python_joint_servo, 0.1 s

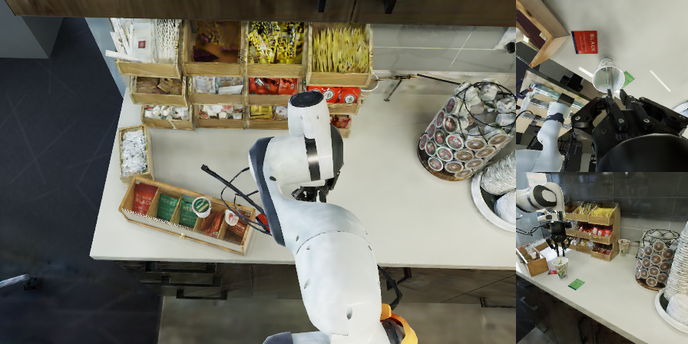R joints 7 8 -3 -108 -11 102 147, 532 -1 160, -23 -20 -95, 66 -75 0, 26. Camera 126 120 1112, 45 4 -89, 10 -100 1
arm.servo_j([0.131, 0.140, -0.045, -1.878, -0.198, 1.773, 2.561])
arm.gripper.move(0.026)

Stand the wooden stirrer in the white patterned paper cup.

arm.servo_j([0.139, 0.133, -0.043, -1.762, -0.192, 1.652, 2.540])
arm.gripper.move(0.067)
